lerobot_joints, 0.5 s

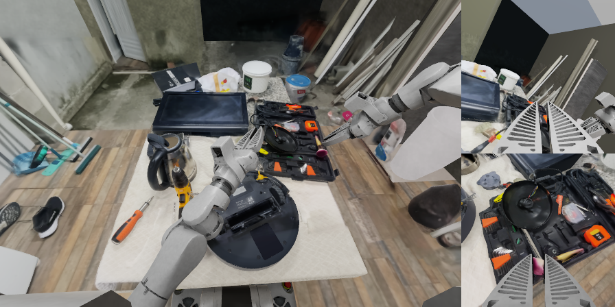R joints 16 -74 -77 -81 35 -27 59, 573 -375 120, 25 40 -88, 84 -54 -1, 20. L joints 74 11 28 -122 -26 5 4, 512 -74 228, 88 -47 -1, -41 -78 48, 15. Base. Head 0 49. Camera 47 25 650, 66 -1 -76, -1 -100 1
{"right_j1.pos": 15.6, "right_j2.pos": -74.5, "right_j3.pos": -76.8, "right_j4.pos": -80.8, "right_j5.pos": 34.9, "right_j6.pos": -26.6, "right_j7.pos": 59.3, "right_grip.pos": 17, "left_j1.pos": 74.4, "left_j2.pos": 10.6, "left_j3.pos": 27.8, "left_j4.pos": -121.8, "left_j5.pos": -26.1, "left_j6.pos": 4.7, "left_j7.pos": 3.9, "left_grip.pos": 13, "forward.pos": 0.0, "left.pos": 0.0, "turn_left.pos": 0.0, "pan.pos": 0.0, "tilt.pos": 49.4}

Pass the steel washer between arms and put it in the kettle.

{"right_j1.pos": 15.9, "right_j2.pos": -73.3, "right_j3.pos": -77.2, "right_j4.pos": -79.3, "right_j5.pos": 33.1, "right_j6.pos": -26.6, "right_j7.pos": 59.9, "right_grip.pos": 19, "left_j1.pos": 74.6, "left_j2.pos": 8.0, "left_j3.pos": 28.6, "left_j4.pos": -119.3, "left_j5.pos": -24.8, "left_j6.pos": 2.4, "left_j7.pos": 3.3, "left_grip.pos": 13, "forward.pos": 0.0, "left.pos": 0.0, "turn_left.pos": 0.0, "pan.pos": 0.0, "tilt.pos": 49.4}
